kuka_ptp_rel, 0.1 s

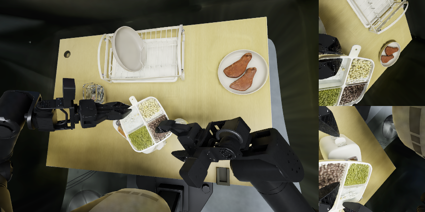R joints 5 -50 3 -138 -6 -3 82, 243 -76 285, -14 78 -61, 74 49 46, 92. L joints -38 58 -30 -125 108 68 12, 355 56 283, 16 -73 -66, -75 -53 40, 6. Camera 300 -199 852, 12 24 -97, 3 -97 -23

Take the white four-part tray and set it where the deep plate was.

L: PTP_REL {A1 -0.04, A2 -0.07, A3 -0.03, A4 0.05, A5 0.06, A6 -0.01, A7 0.15}
L: GRIP(0.0)
